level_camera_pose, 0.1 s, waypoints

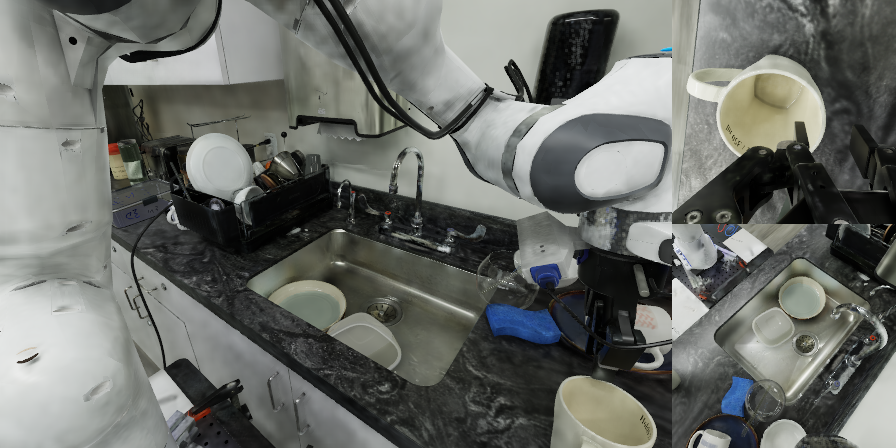R 318 354 301, 8 99 -7, 43 3 90, 36. Camera 498, -2 44 90, 100 5 0
R579589325508599493543503590036

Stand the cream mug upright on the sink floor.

hold
